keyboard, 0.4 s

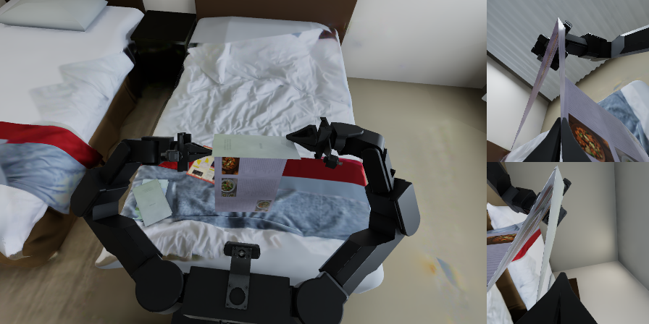R 142 532 453, -100 -7 -2, 6 -98 19, 0. L -68 570 425, 100 4 1, -2 69 -73, 1. Camera 1152, 2 82 57, 100 -3 0

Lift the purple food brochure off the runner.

R> d6 f16 s7 L> x1
